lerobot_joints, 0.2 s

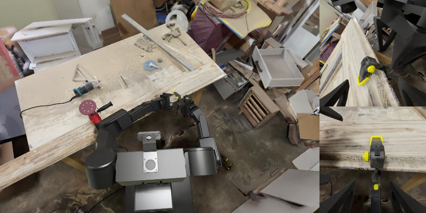R joints -13 20 5 -82 -23 26 33, 518 -217 28, 77 42 -48, 47 -88 -1, 53. L joints 50 -7 -71 67 -1 -19 -11, 520 -153 74, 46 -77 -45, -71 -2 -70, 74. Camera -172 -40 1214, 49 -1 -87, -7 -100 -2
{"right_j1.pos": -12.9, "right_j2.pos": 19.8, "right_j3.pos": 5.1, "right_j4.pos": -81.6, "right_j5.pos": -23.2, "right_j6.pos": 26.3, "right_j7.pos": 32.8, "right_grip.pos": 53, "left_j1.pos": 50.1, "left_j2.pos": -6.9, "left_j3.pos": -71.3, "left_j4.pos": 67.5, "left_j5.pos": -1.4, "left_j6.pos": -18.9, "left_j7.pos": -11.3, "left_grip.pos": 74}

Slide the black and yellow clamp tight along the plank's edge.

{"right_j1.pos": -12.8, "right_j2.pos": 20.7, "right_j3.pos": 4.2, "right_j4.pos": -84.3, "right_j5.pos": -24.5, "right_j6.pos": 26.3, "right_j7.pos": 35.2, "right_grip.pos": 54, "left_j1.pos": 49.9, "left_j2.pos": -7.0, "left_j3.pos": -71.0, "left_j4.pos": 67.8, "left_j5.pos": -1.2, "left_j6.pos": -18.7, "left_j7.pos": -10.8, "left_grip.pos": 75}
